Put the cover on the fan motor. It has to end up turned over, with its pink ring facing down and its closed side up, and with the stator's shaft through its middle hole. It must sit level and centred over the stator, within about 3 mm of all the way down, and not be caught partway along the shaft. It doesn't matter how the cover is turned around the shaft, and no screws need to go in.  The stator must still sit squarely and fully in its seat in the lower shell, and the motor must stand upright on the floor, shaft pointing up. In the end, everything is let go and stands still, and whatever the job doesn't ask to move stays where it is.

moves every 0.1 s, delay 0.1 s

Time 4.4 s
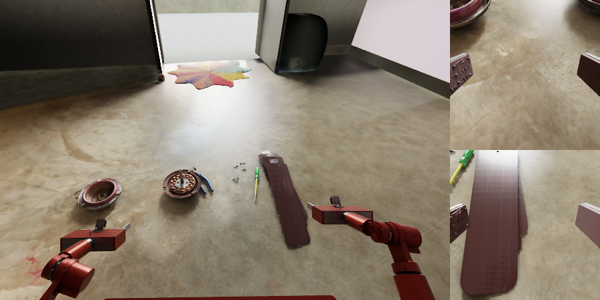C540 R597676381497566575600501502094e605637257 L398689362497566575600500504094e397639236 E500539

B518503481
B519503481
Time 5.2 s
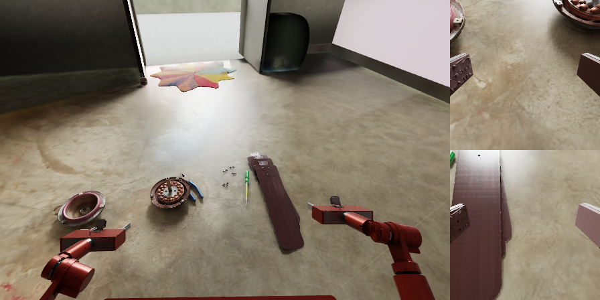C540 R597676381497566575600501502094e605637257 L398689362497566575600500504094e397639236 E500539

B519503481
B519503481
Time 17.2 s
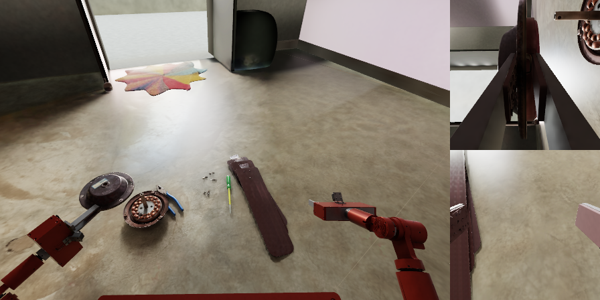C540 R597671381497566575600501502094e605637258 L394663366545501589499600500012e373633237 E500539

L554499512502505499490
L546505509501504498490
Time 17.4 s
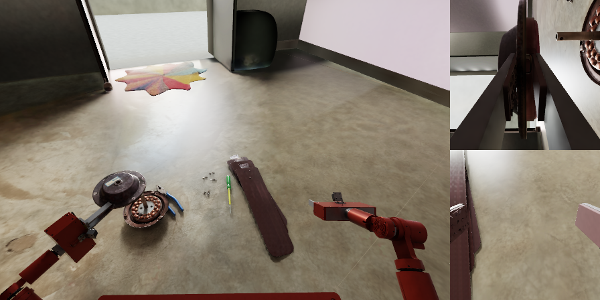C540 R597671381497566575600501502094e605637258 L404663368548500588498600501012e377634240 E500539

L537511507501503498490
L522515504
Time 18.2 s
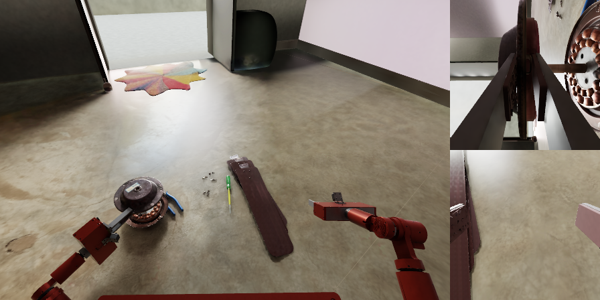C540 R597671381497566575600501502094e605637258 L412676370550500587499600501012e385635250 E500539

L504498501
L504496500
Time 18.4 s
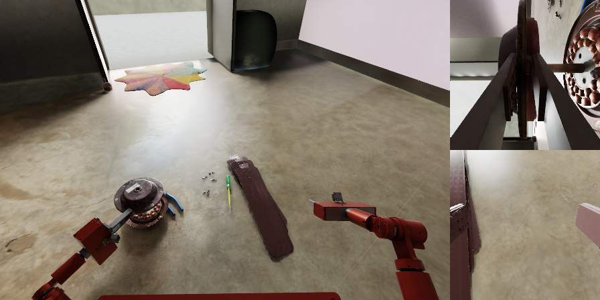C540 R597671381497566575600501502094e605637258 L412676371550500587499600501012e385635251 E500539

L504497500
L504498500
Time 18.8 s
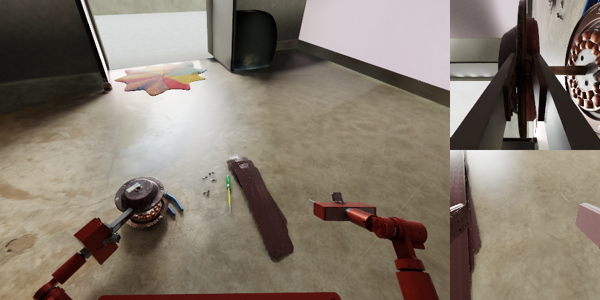C540 R597671381497566575600501502094e605637258 L413676371550499587500600501012e385635251 E500539

hold
hold
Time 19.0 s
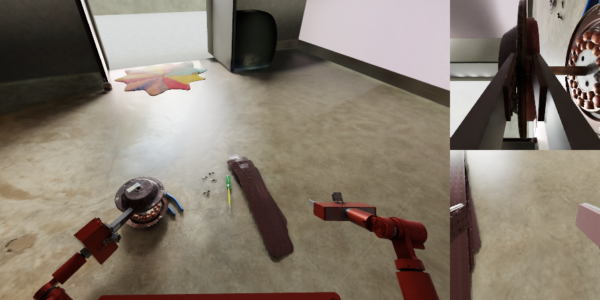C540 R597671381497566575600501502094e605637258 L413676371550499587500600501012e385635251 E500539

L500503500
L500506501
L500510502
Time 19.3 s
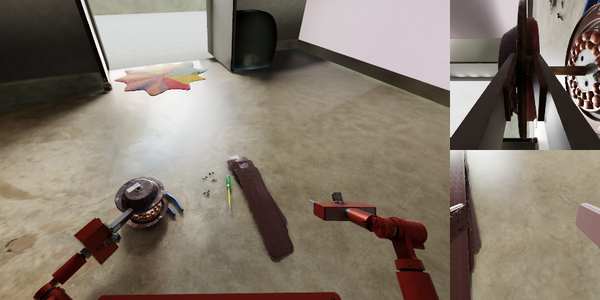C540 R597671381497566575600501502094e605637258 L413677371550499586500600501012e385635253 E500539

L500512503
L500509503
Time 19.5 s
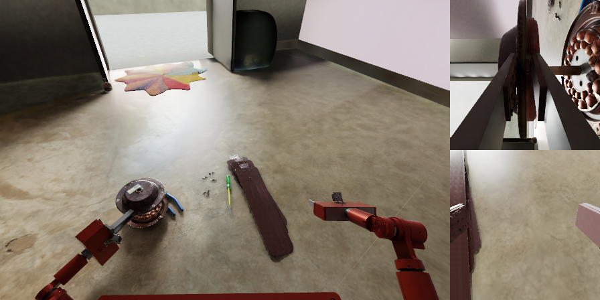C540 R597671381497566575600501502094e605637258 L413680371550499586500600501011e386634256 E500539

L500505502
L501502501
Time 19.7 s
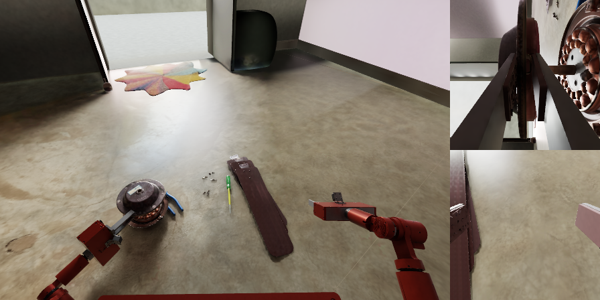C540 R597671381497566575600501502094e605637258 L413681371550499586500600501012e387634258 E500539

hold
hold
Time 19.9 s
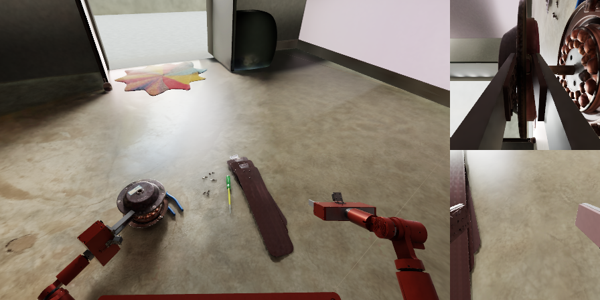C540 R597671381497566575600501502094e605637258 L413681371550499586500600501012e387634259 E500539

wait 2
L500506500
L500511500
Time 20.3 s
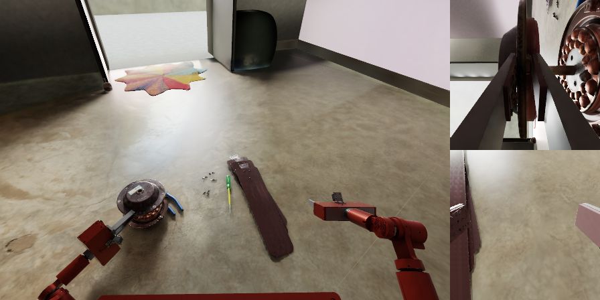C540 R597671381497566575600501502094e605637258 L413682371550499586500600501012e388633261 E500539

L500511501
L500509502
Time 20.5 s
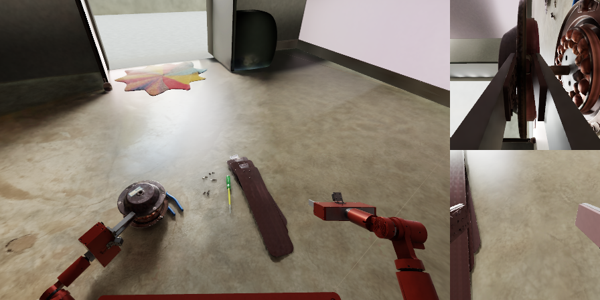C540 R597671381497566575600501502094e605637258 L413685371550499586500600501012e389631267 E500539

L500503502
Le498506496
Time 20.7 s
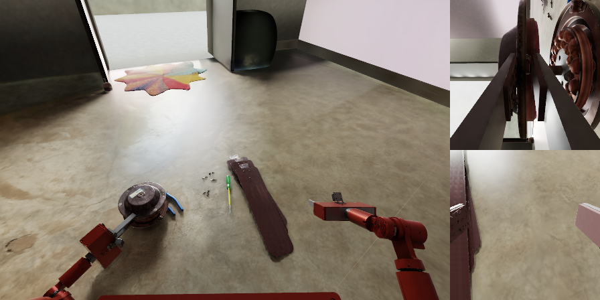C540 R597671381497566575600501502094e605637258 L413686371550499587500600501012e390630270 E500539

Le497508492
L500502500
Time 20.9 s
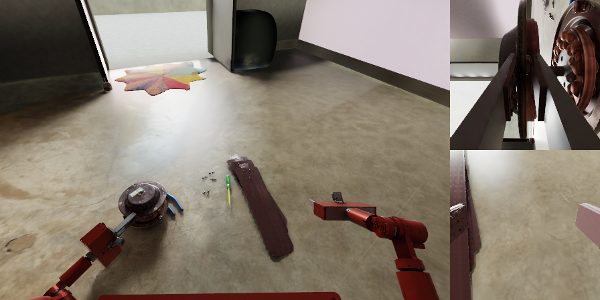C540 R597671381497566575600501503094e605637258 L413685372550498586500600502012e390630270 E500539

hold
hold
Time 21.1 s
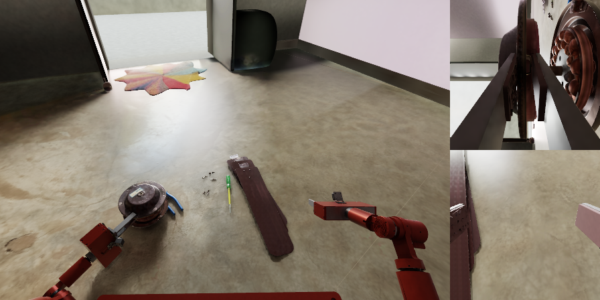C540 R597670381497566575600501503094e605637258 L413685371550499586500600501012e389630270 E500539

hold
hold
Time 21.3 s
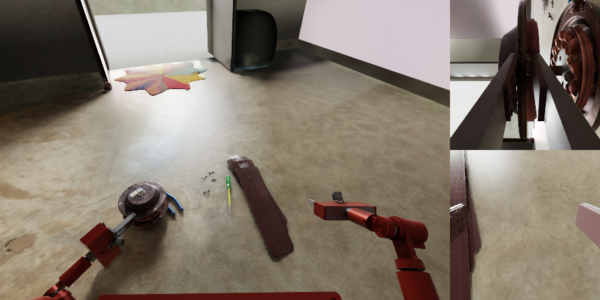C540 R597670381497566575600501503094e605637258 L413685372550499586500600502012e390630270 E500539

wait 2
L500503499
L500506499
L500506501
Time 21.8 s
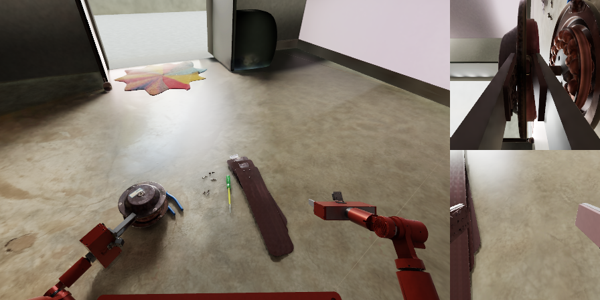C540 R597670381497566575600501503094e605637258 L413685371550499586500600501012e390629271 E500539

L500507501
L499504500500501501540
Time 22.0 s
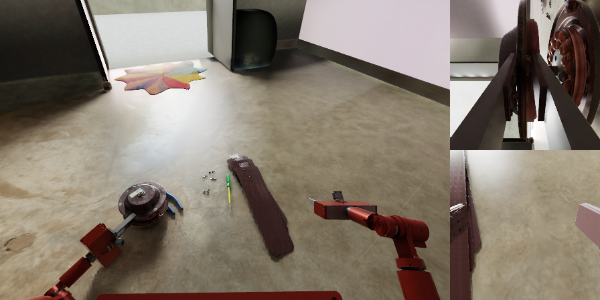C540 R597669381497566575600501503094e605637259 L413685371550499586500600501012e390629272 E500539

L500502500500501501540
L500502500499500500540
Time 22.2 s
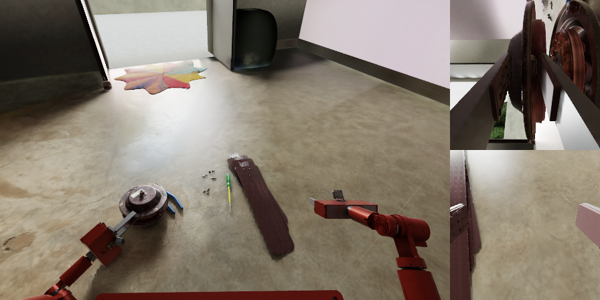C540 R597668381497566575600501503094e605637259 L414684372551498586500600503043e390629271 E500539

L500503500499500500540
L500502499499500500535
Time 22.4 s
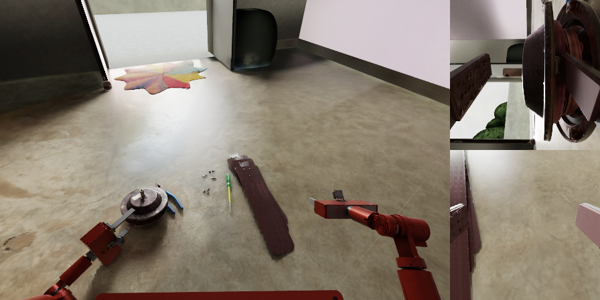C540 R597668381497566575600501503094e605637259 L414684372551498586500600503076e390629271 E500539

L500502499499500500518
L500502500e501497505
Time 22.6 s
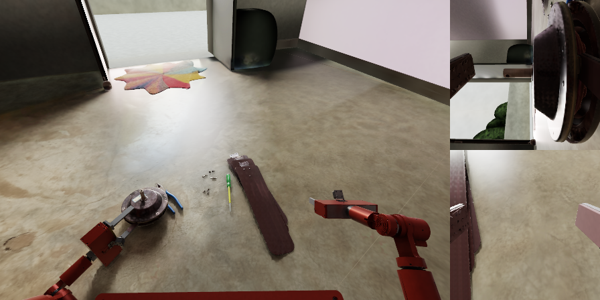C540 R597668381497566575600501503094e605637259 L414683372551497586500600503094e390629271 E500539

Le502496508
hold
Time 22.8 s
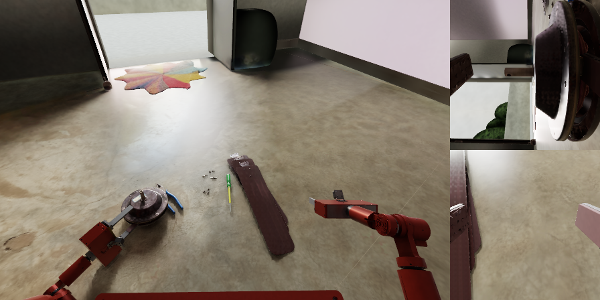C540 R597668381497566575600501503094e605637259 L414683372551498586500600503094e390629272 E500539

hold
L497501491
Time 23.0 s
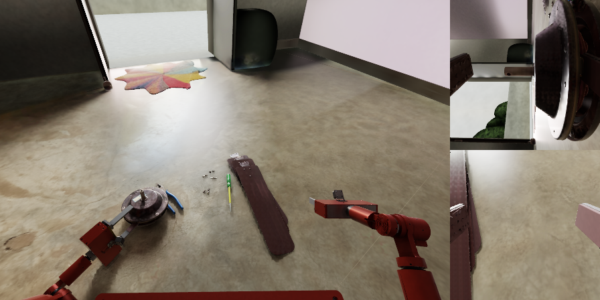C540 R597668381497566575600501503094e605637259 L414683372551498586500600503094e390629271 E500539

L494500482
Re500492497 L492500479e488500477
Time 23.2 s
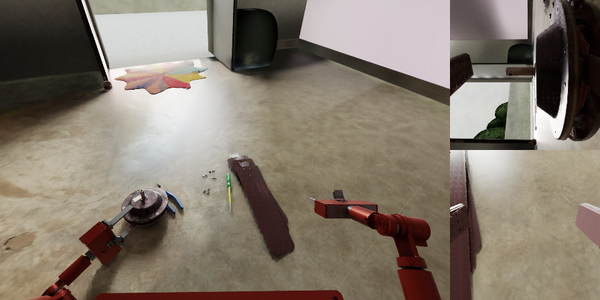C540 R597668381497566575600501503094e605636259 L413683370551497586500600503095e389631265 E500539

Re500492497 L491501478e484497475
L490490483495500502500
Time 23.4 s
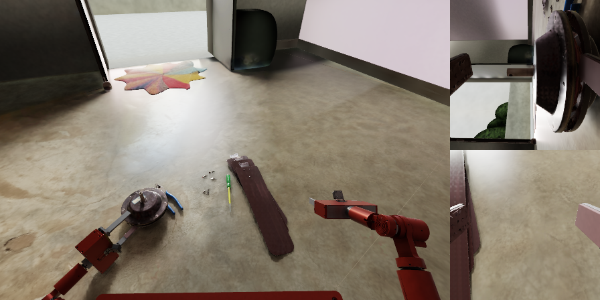C540 R597670381497567574600501502094e605637259 L411684366551497586500600504095e386635257 E500539

L493489485494500503500
R500502500 L489482481492499506500
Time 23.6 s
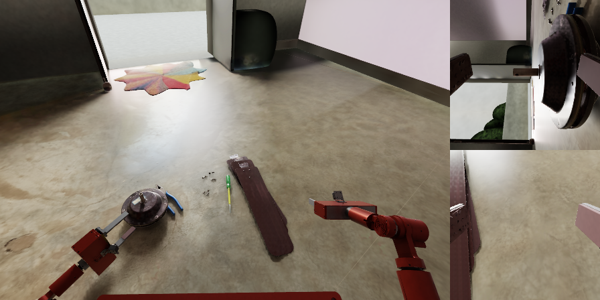C540 R597670381497567575600501502094e605637259 L412681362552501586499600499095e382635246 E500539

R500502500 L487473479488499509500
L485469478486499511500
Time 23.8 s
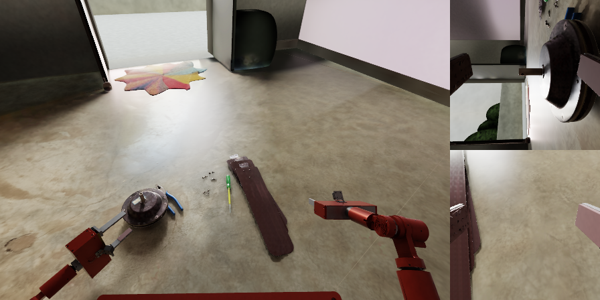C540 R597670381497566575600501502094e605637259 L411675358551511585496599490095e374633234 E500539

L487482488493499508500
L489496498499499505500
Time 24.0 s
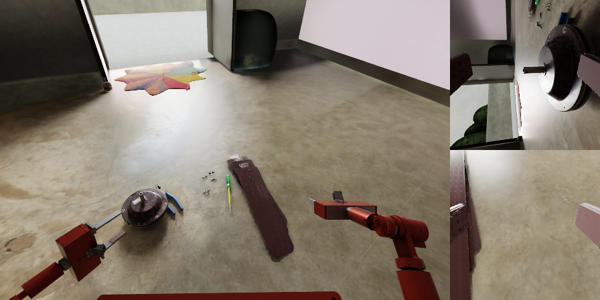C540 R597670381497566575600501502094e605637259 L410670354551519584492598482095e368630227 E500539

L490500504501499503500
L491499505502499503500
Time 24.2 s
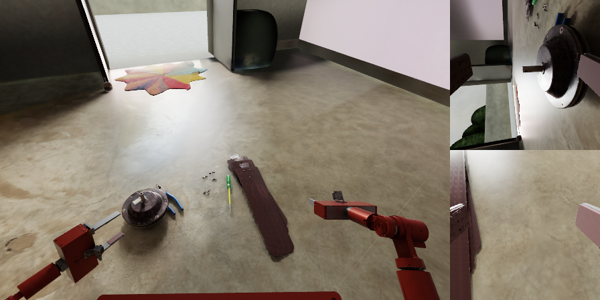C540 R597670381497566575600501502094e605637259 L410671354551520584491598482095e367630226 E500539

L491498505501499503500
L490498504
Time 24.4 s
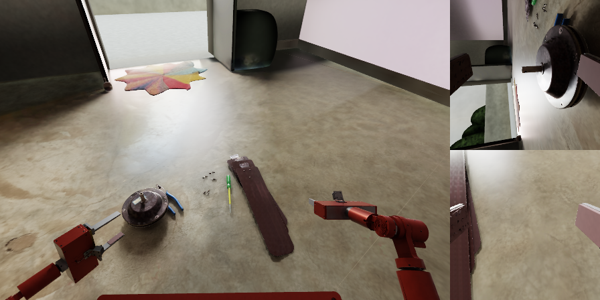C540 R597670381497566575600501502094e605637259 L410671354551521584490598482095e367630226 E500539

L494499503
L497499502
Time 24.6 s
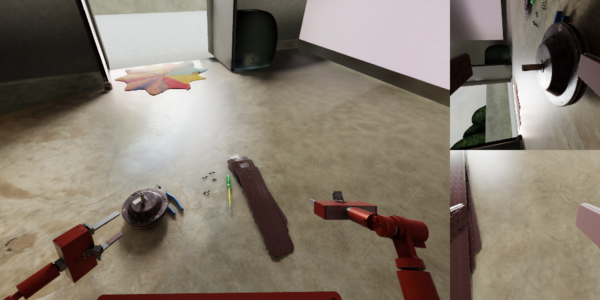C540 R597670381497566575600501502094e605637259 L409671354550521584490598482095e367629226 E500539

L498499501
hold
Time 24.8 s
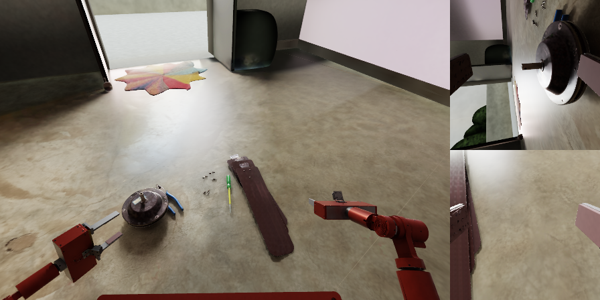C540 R597670381497566575600501502094e605637259 L408671354550521584489598482095e367629226 E500539

hold
hold
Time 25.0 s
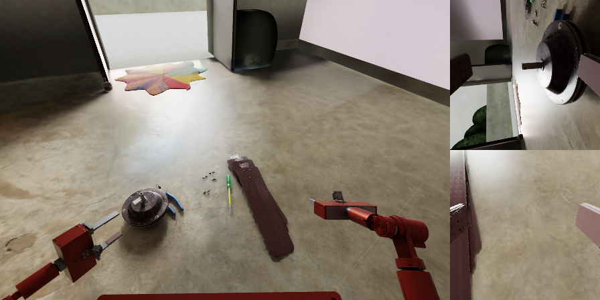C540 R597670381497566575600501502094e605637259 L408671354550521584489598482095e367629226 E500539

hold
hold
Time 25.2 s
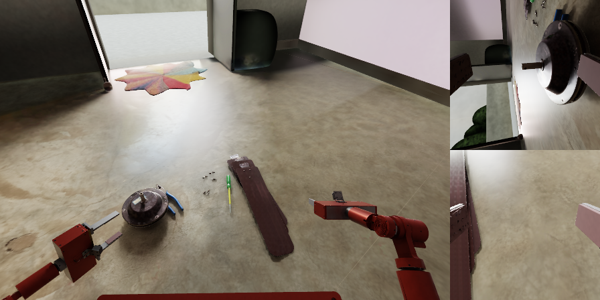C540 R597670381497566575600501502094e605637259 L408671354550521584489598482095e367629226 E500539

hold
hold
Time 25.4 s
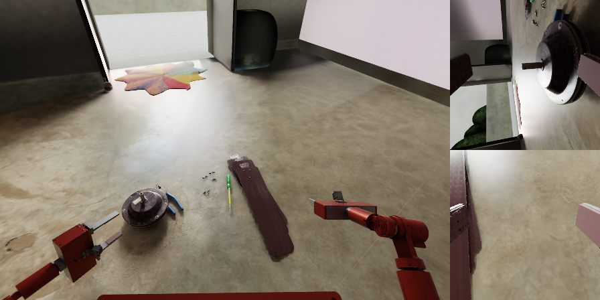C540 R597670381497566575600501502094e605637259 L408671354550521584489598482095e367629226 E500539

hold
hold
